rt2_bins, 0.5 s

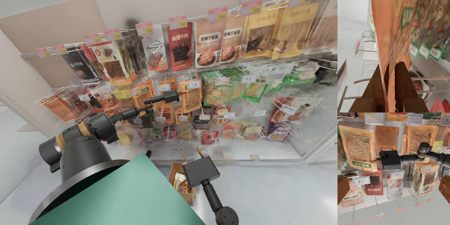R 378 271 800, 45 89 5, -89 45 -1, 72. L 659 558 929, 83 -56 4, 56 80 -23, 4. Base. Head 49 43. Camera 126 40 1356, 45 64 -62, 73 -66 -16

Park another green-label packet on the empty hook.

0 128 128 128 128 128 128 1 110 111 133 109 143 118 250 128 128 128 128 128
